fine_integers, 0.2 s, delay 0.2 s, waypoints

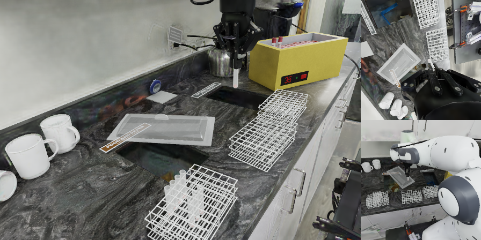R 450 187 234, 0 -3 -100, -99 13 0, 12. Camera 105 671 414, 66 -57 -49, -68 -73 -7
45034,18671,23404,20633,-23415,299,1179

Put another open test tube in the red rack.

46454,3830,25172,15358,-27424,39,0
